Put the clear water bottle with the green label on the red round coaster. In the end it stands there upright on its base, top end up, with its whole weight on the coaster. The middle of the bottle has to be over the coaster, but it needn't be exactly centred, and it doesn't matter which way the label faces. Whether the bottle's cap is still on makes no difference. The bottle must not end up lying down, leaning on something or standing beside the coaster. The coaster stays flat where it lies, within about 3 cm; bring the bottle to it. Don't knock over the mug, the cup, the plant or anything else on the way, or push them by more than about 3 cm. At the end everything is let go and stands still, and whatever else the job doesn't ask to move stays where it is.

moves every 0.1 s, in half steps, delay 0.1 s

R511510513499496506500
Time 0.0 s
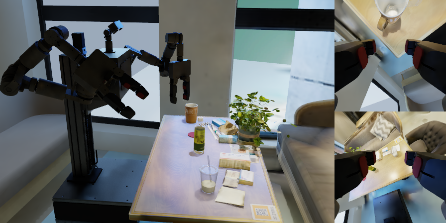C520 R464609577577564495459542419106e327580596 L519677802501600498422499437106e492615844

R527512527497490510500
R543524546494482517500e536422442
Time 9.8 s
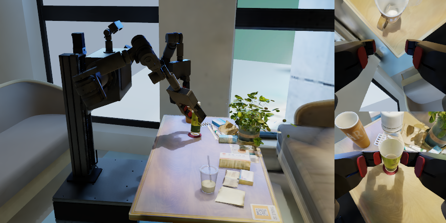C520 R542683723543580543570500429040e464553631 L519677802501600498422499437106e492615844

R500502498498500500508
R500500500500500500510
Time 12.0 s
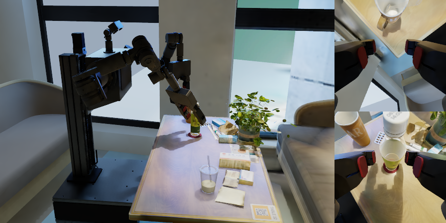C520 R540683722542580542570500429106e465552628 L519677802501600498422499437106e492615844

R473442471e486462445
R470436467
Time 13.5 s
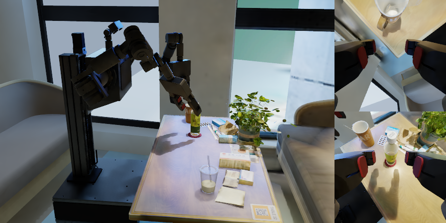C520 R531665713543580542570500429106e458540613 L519677802501600498422499437106e492615844

hold
hold
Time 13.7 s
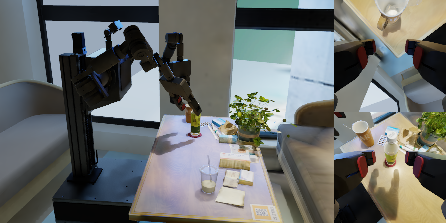C520 R532665713543580542570500429106e458540613 L519677802501600498422499437106e492615844

hold
hold
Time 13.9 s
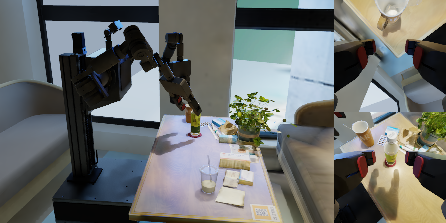C520 R532665713543580542570500429106e458540613 L519677802501600498422499437106e492615844

hold
hold
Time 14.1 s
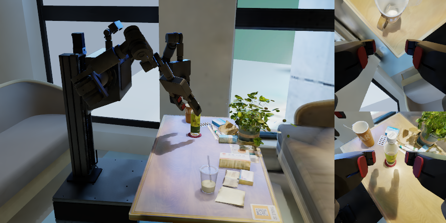C520 R532665713543580542570500429106e458540613 L519677802501600498422499437106e492615844

done
